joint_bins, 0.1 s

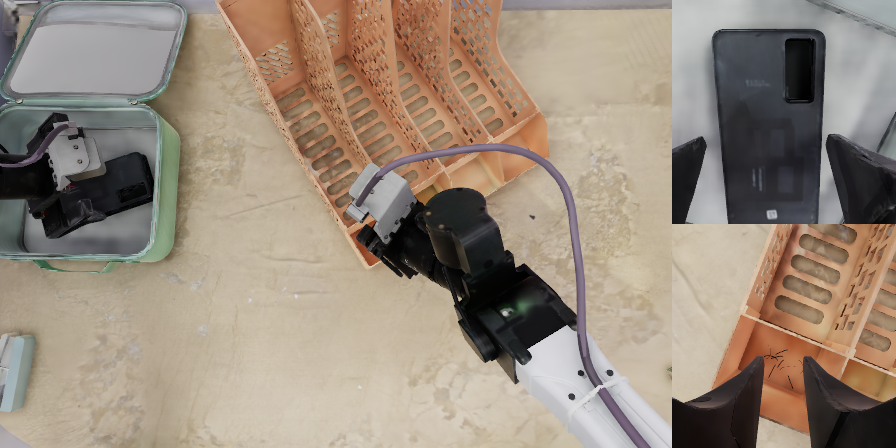R joints 30 101 64 -6 -16 -17, 374 -43 94, 46 60 -66, 80 -60 1, 29. L joints 18 130 108 -65 34 88, 445 380 50, 18 -52 -83, -95 -32 0, 88. Camera 299 1 713, 13 2 -99, -1 -100 -2

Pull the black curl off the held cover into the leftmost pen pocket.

128 128 128 128 128 128 82 128 128 129 125 127 128 255
